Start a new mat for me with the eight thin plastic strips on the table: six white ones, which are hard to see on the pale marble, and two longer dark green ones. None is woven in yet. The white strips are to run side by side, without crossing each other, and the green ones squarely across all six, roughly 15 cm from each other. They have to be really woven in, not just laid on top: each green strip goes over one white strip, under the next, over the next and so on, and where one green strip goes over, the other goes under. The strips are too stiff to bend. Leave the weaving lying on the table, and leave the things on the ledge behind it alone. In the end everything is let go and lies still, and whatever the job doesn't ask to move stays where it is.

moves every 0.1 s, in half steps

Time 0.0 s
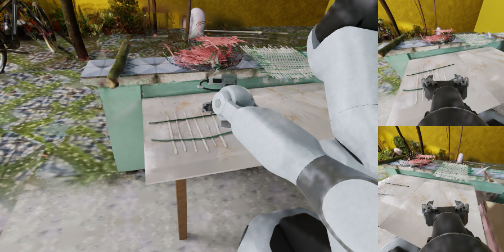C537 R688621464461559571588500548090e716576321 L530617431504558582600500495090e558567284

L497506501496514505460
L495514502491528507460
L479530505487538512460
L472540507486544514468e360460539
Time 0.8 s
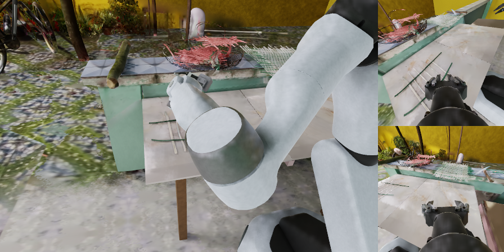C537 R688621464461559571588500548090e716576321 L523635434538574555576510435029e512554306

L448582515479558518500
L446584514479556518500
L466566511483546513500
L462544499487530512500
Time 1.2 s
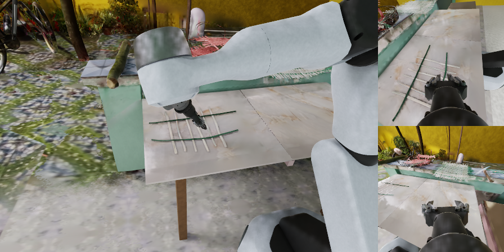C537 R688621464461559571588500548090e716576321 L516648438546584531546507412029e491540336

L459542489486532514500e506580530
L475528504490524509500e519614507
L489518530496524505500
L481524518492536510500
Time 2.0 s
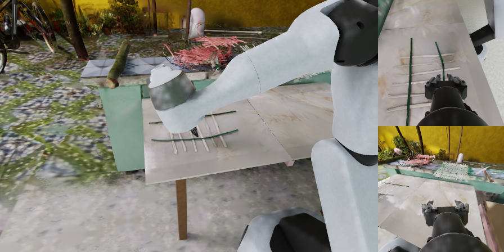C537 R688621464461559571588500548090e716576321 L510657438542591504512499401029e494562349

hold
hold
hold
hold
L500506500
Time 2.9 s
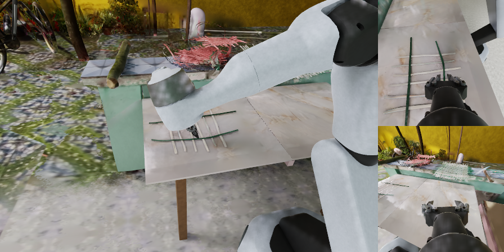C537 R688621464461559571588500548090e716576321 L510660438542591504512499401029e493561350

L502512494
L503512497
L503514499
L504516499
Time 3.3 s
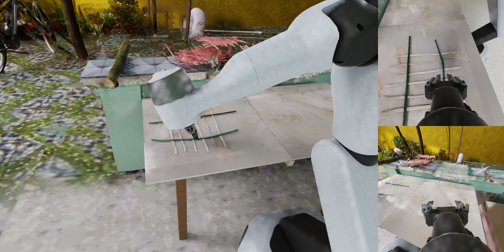C537 R688621464461559571588500548090e716576321 L511662438542591504512499401029e493561351

L504512499
L503508499e497492503
L502508501e494488504
L499508497
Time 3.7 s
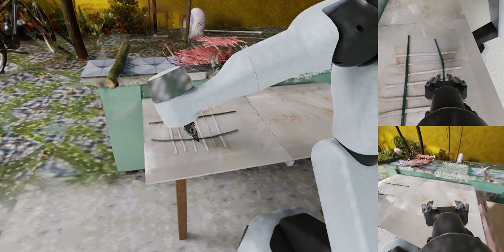C537 R688621464461559571588500548090e716576321 L511664438542591504512499401028e493560351

L500506500
L501508498
L501510498
L500500500
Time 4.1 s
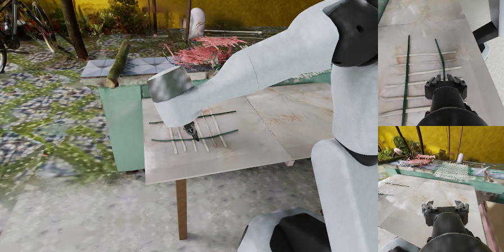C537 R688621464461559571588500548090e716576321 L511664438542591505512500401028e493560352

hold
hold
hold
L503502497500500500495
L504502495500500500495
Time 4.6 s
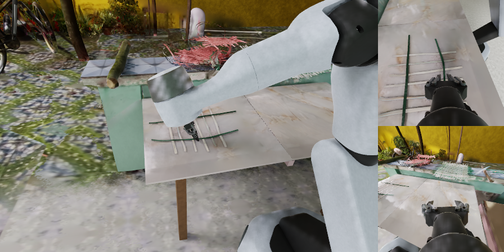C537 R688621464461559571588500548090e716576321 L511664438542591504512499401025e493560352

L504502495500502500488
L501504496500500500490
L501504498500500500488
L501504498500500500492
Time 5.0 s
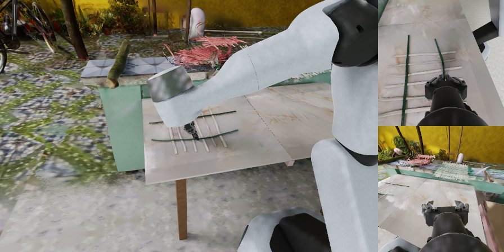C537 R688621464461559571588500548090e716576321 L511664438542591505512499401010e493560351

L501504498500500500488
L501502498500500500492
L501494498500500500494e495484502
L501486498500500500494e491478501
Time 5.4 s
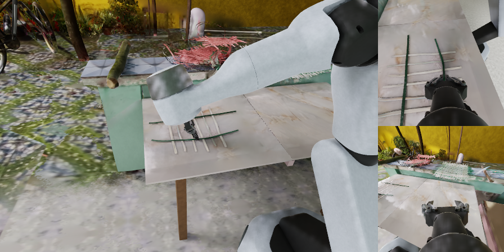C537 R688621464461559571588500548090e716576321 L511664437542591504512499401007e492559351

L499488502500500500494
L501494504
hold
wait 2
L511486500
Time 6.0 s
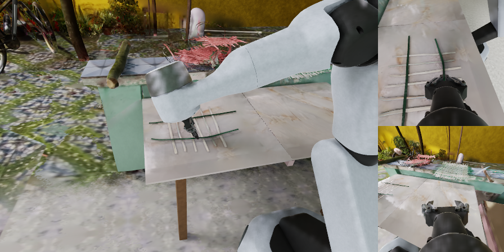C537 R688621464461559571588500548090e716576321 L511662437542591504512499401007e492557351

L520472499
L550458497
L576450496
L612464492
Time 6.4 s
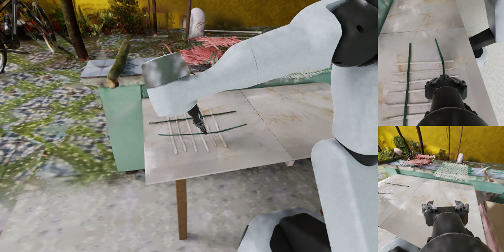C537 R688621464461559571588500548090e716576321 L522655437541591505514499401007e491552349

L630484488
L642494483
L642498483
L644498484
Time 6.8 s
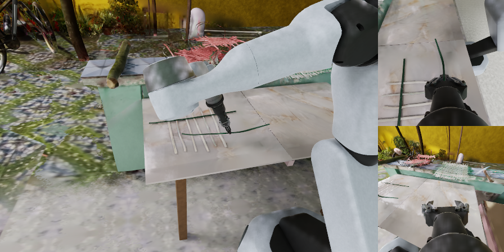C537 R688621464461559571588500548090e716576321 L549654434541591505513499401007e492556349

L644496484e523566508
L641496485e529576513
L643494488
L641494487
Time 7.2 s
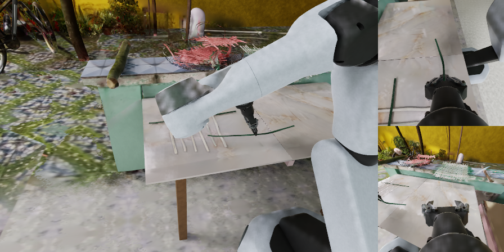C537 R688621464461559571588500548090e716576321 L576654432541591505513499401007e498570352

L641494485
L628502487
L615512487e561584524
L584528492e561574507
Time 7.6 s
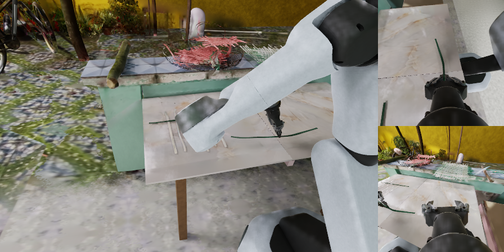C537 R688621464461559571588500548090e716576321 L600656430541591505512500401007e508585358

L563540491e546550502
L527540497e523524500
L513534494
L503522499
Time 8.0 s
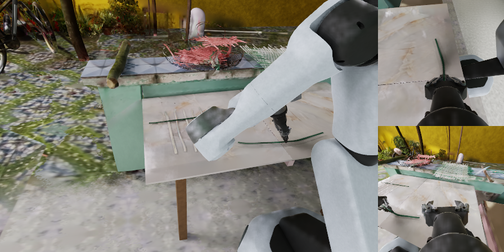C537 R688621464461559571588500548090e716576321 L606663429542591504512499401007e514592357

L501514498
L500506500500502500516e518516485
L500502500500502500516e521518484
L501492503501498498519
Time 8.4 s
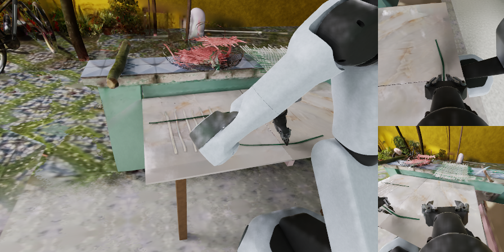C537 R688621464461559571588500548090e716576321 L606664429542591504511499401021e517594356

L499486504500498500510
L499488502500500500505
L499494504
Le505504493
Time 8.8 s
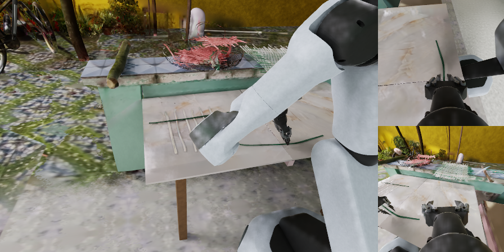C537 R688621464461559571588500548090e716576321 L606662429542591504511499401028e517594356

Le506504494
hold
hold
hold
L497484501
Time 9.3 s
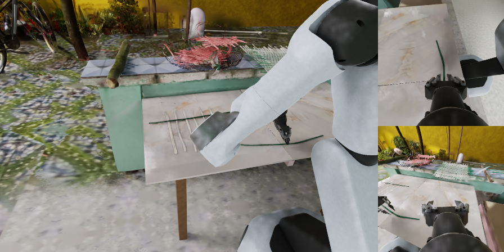C537 R688621464461559571588500548090e716576321 L606662429542591504511499401028e517594355

L495468502
L468448518
L442438530
L405460551
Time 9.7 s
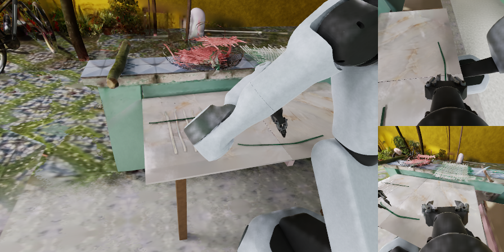C537 R688621464461559571588500548090e716576321 L599652432543590503510498401028e512590357

L383486560504496501500
L366502564501492503500
L369504561499494502500
L369502561499494502500e463454514
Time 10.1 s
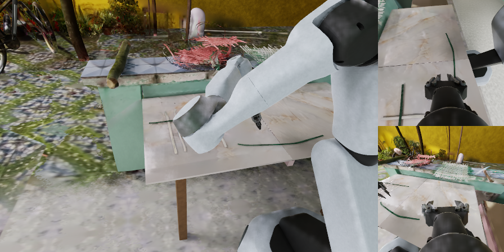C537 R688621464461559571588500548090e716576321 L575651443543590504512499401028e506583357

L369502563501492503500e463452521
L365504562501492504500
L371506557499492504500
L369502561499492502500
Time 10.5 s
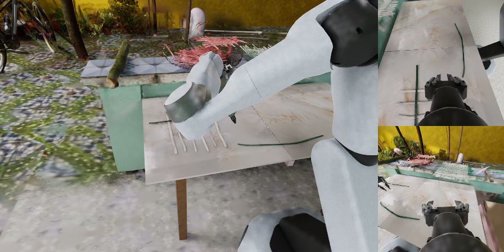C537 R688621464461559571588500548090e716576321 L550651455542591506516500401028e501576362

L369500561500492500500e481468540
L369500561499492502500e483466547
L365504555499492504500
L374508554497492501500
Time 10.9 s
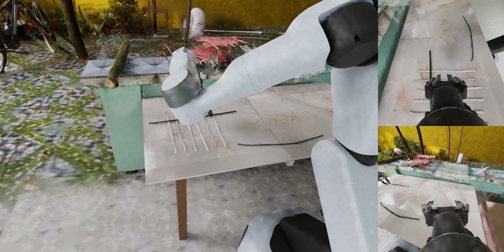C537 R688621464461559571588500548090e716576321 L524651467541591508519500402028e499571371

L377514553497492501500
L398522546500492500500e504482565
L414528537498494499500e503478561
L437526520
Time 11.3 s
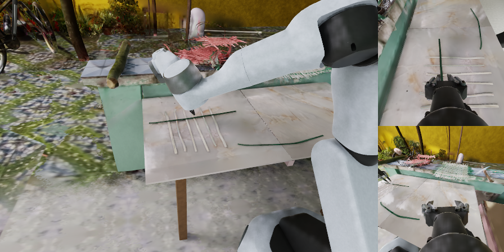C537 R688621464461559571588500548090e716576321 L506655476542590509522500402028e500569383

L459518513
L480510503
L492506499e497492501
Le494492498
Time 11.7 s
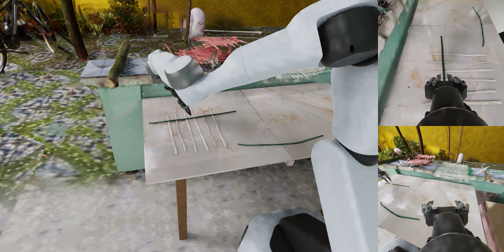C537 R688621464461559571588500548090e716576321 L502656478542590509523499403028e501568387

L496502499
hold
hold
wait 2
L503514499500498500500
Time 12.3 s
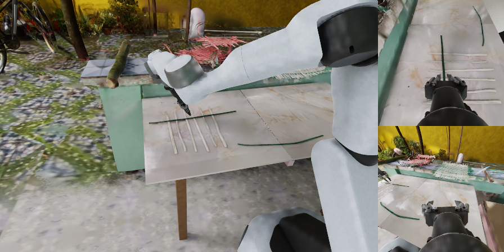C537 R688621464461559571588500548090e716576321 L502657478541591509523499403028e501568387

L505528498501496503500
L506536496
L506534494
L503524497e499492508
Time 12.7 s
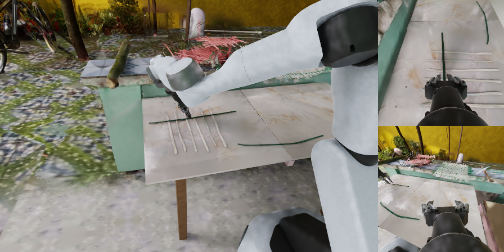C537 R688621464461559571588500548090e716576321 L503662478540591511525500403028e502570387

L501516496e495486507
L495508496497500501494
L498504499498500499494
L501504498500500500488
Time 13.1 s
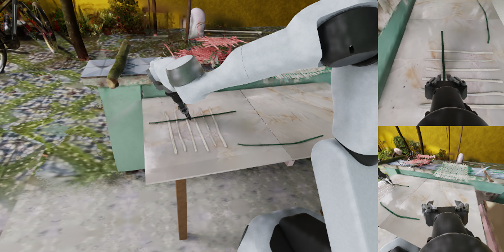C537 R688621464461559571588500548090e716576321 L503664477540591510525500403022e501568388

L503504499500500500491
L501504498500500500488
L501504498500500500492e493486502
L503504499500500500488e492484504
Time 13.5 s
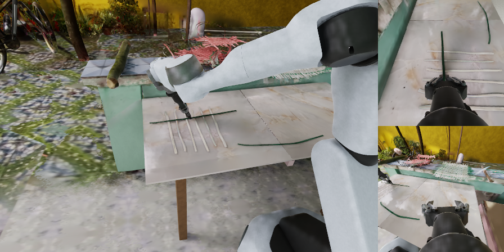C537 R688621464461559571588500548090e716576321 L503664478541591511525500403010e501567388

L498504495497502501491
L499494496498502499491
L499486497500500500491
L500488500
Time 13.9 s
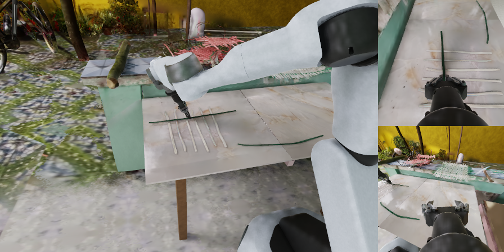C537 R688621464461559571588500548090e716576321 L502663477540591510524499403010e500566388

L502494501
L504498501
hold
hold
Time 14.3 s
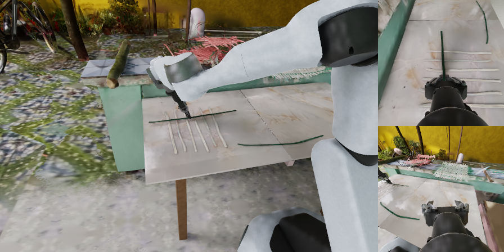C537 R688621464461559571588500548090e716576321 L503663477540591510524500403010e500566387

hold
hold
hold
hold
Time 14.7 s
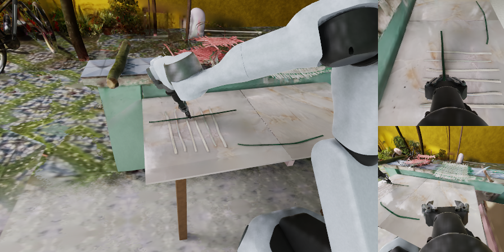C537 R688621464461559571588500548090e716576321 L503663477540591510524500403010e500565387

hold
L509488503
L517474506
L548458520
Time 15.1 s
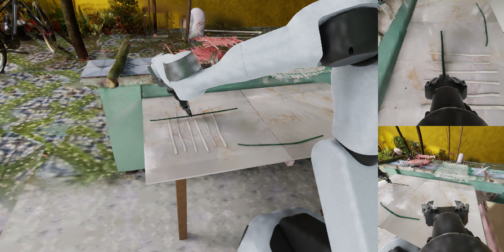C537 R688621464461559571588500548090e716576321 L505660478540591510525499403010e499565387

L572450530
L606464543501506498491
L621482548501506498491
L633496548501506498491e521510542
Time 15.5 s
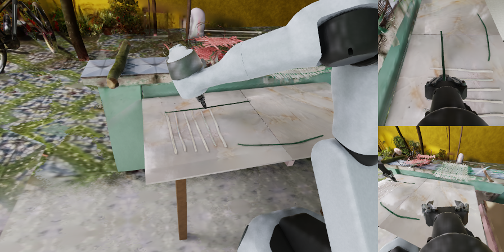C537 R688621464461559571588500548090e716576321 L526654487541591509524499403010e501566391

L629498549e526510546
L628500546500506500491
L629500549500506500491
L627498548500506500491
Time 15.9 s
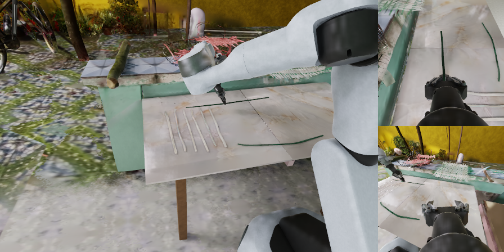C537 R688621464461559571588500548090e716576321 L551654496541591508522499402010e508569402

L625498548
L625500549501504498491
L623502549
L608510543500504500491
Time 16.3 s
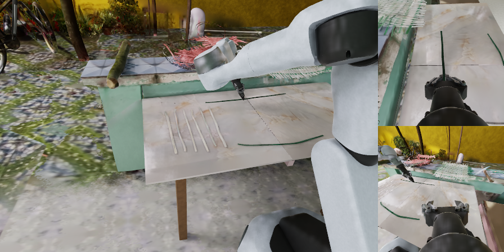C537 R688621464461559571588500548090e716576321 L577654506542591507519499402010e520572414

L597518537
L569534527
L548546520
L520544509
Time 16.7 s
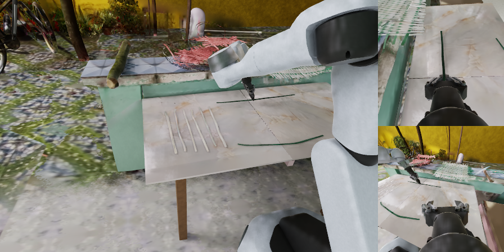C537 R688621464461559571588500548090e716576321 L590660512542591507518500402010e531574421

L509538499
L500524500
L501516498
L501508498500500500514
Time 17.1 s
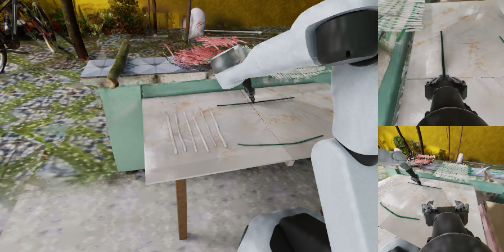C537 R688621464461559571588500548090e716576321 L591664512542591507518499402010e533575422

L501504496500500500513
L501496496500500500517
L501490498500500500509
L500492500500500500505
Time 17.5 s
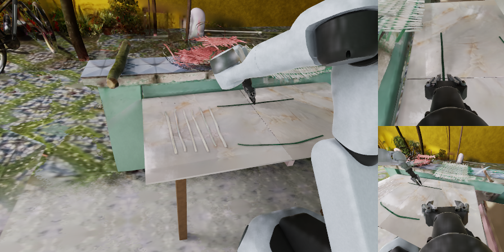C537 R688621464461559571588500548090e716576321 L591663512541591507519500402027e532575421

L500496500
hold
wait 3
L501488498
L499478497
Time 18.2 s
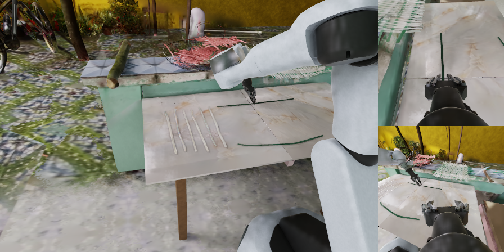C537 R688621464461559571588500548090e716576321 L591662511541591507519499402028e531575421

L489456494500498500500
L481442487500496500500
L459450466502480501500
L441466445503466499500
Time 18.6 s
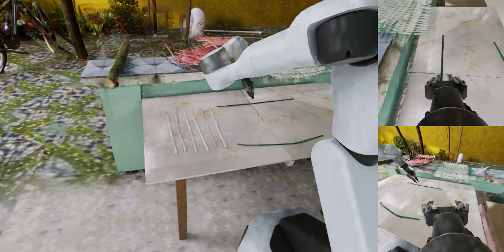C537 R688621464461559571588500548090e716576321 L583652507539591512530499405028e521572414

L429488427501458498500
L424496423500450500500
L464498453501472498500
L435506438498458506500e409342475
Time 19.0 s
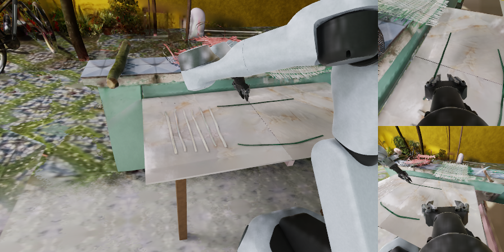C537 R688621464461559571588500548090e716576321 L573650498538590524555499417028e505563400

L415510423498444506500e420340462
L401508409496432505500e433380433
L388510398494422504500e444432403
L400512396495424502500e458474393
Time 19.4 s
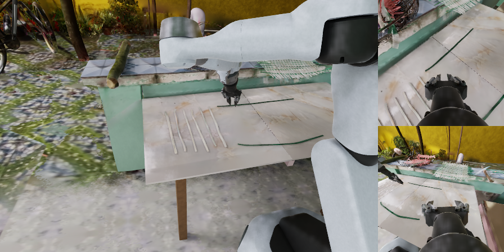C537 R688621464461559571588500548090e716576321 L554651484521590537588500452028e493545387

L421508406497434501500
L439512422498440499500
L444518437500444500500
L455524448500450500500
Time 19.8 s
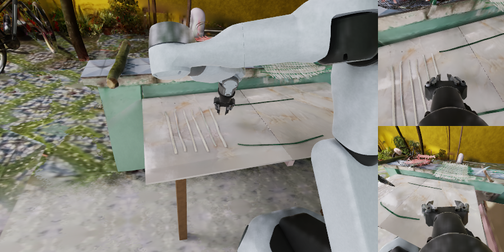C537 R688621464461559571588500548090e716576321 L539654470502591542600500495028e489544373

L463524457498454499500
L478518473498470499500
L485512484500482500500
L493506491500490500500
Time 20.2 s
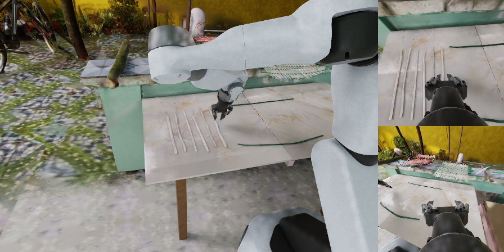C537 R688621464461559571588500548090e716576321 L534657465494591541599500515028e489545371

L498502495
hold
hold
L498514506
L495526513
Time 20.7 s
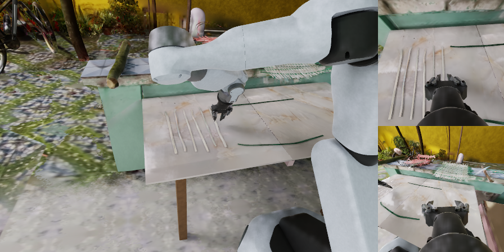C537 R688621464461559571588500548090e716576321 L534658465494591541599500516028e489546371

L494532511501500498500
L494534504
L494528498
L499518497
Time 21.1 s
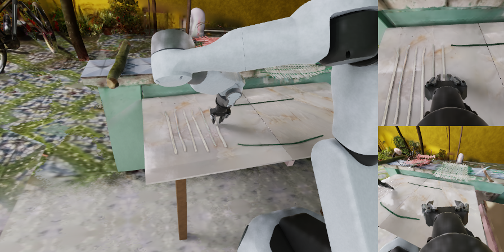C537 R688621464461559571588500548090e716576321 L533663467494591542599499516028e490548373

L499510497499500502494
L501508498500500500494
L501508498500500500488
L499508497500500500491
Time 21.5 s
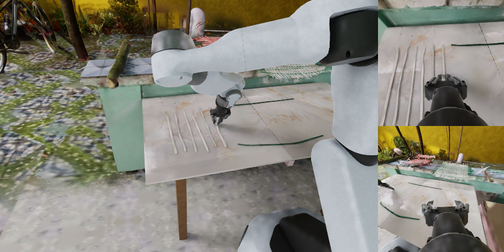C537 R688621464461559571588500548090e716576321 L533664467494591542599499516018e490549373

L499506497500500500488
L501506498500500500492
L499506497499500502488
L499506496497500501491
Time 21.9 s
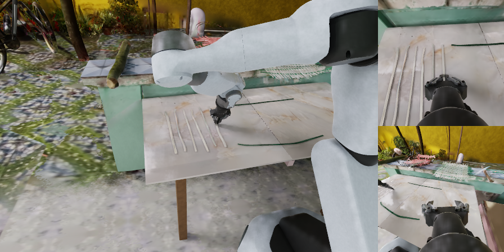C537 R688621464461559571588500548090e716576321 L533664467494590542599499516009e490549373

L499496496498500499492
L499486496500500500492
L501486498
L501492503
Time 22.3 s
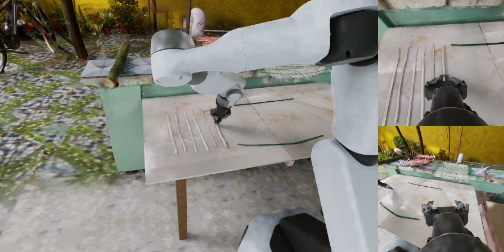C537 R688621464461559571588500548090e716576321 L533663466494591542599499516009e490548373

L499496504
L499496504
L499496504
L499496504
L499496504
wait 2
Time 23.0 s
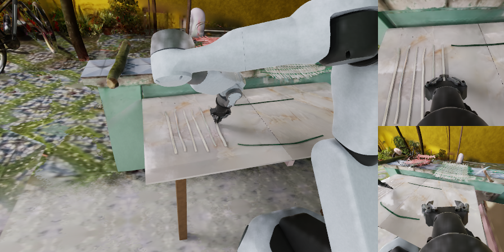C537 R688621464461559571588500548090e716576321 L533663467494590542599499516009e490548373

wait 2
L510486502
L520474503
L557458514
L584450520
